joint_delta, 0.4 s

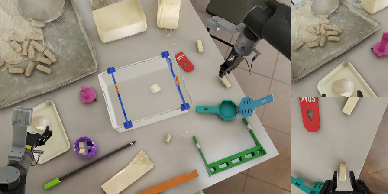R joints 96 47 -134 -56 93 61 31, 457 -387 44, -10 15 -98, 20 -97 -17, 25. L joints -3 12 -8 -108 38 50 -57, 500 273 80, 68 -15 -72, -43 -88 -22, 70. Camera 181 27 968, 30 -12 -94, -38 -93 0

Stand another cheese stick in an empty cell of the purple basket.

R474486501517503486503501 L500500500500500500500501
